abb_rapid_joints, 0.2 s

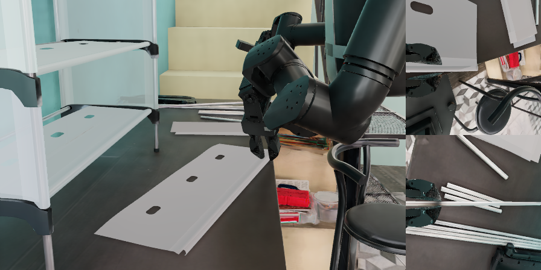R joints 19 -53 -38 -69 9 26 64, 271 -764 52, 38 -7 -92, 27 -94 19, 9. L joints -26 12 -74 -113 -23 62 -59, 203 -178 14, -16 -54 -83, -96 28 1, 15. Camera 246 951 377, 11 -96 -26, -99 -12 1
T_ROB_R: MoveAbsJ [18.5,-53.0,-38.0,-68.6,8.6,26.3,63.5], vmax, fine, tool0;
T_ROB_R: g_MoveTo 9.3;
T_ROB_L: MoveAbsJ [-25.7,11.8,-73.7,-112.8,-22.6,62.1,-58.9], vmax, fine, tool0;
T_ROB_L: g_MoveTo 15.5;

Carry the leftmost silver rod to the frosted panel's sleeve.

T_ROB_R: MoveAbsJ [22.0,-52.9,-40.6,-69.9,8.7,22.4,65.0], vmax, fine, tool0;
T_ROB_R: g_MoveTo 0.0;
T_ROB_L: MoveAbsJ [-25.5,13.0,-73.1,-114.0,-22.5,61.9,-58.8], vmax, fine, tool0;
T_ROB_L: g_MoveTo 0.0;
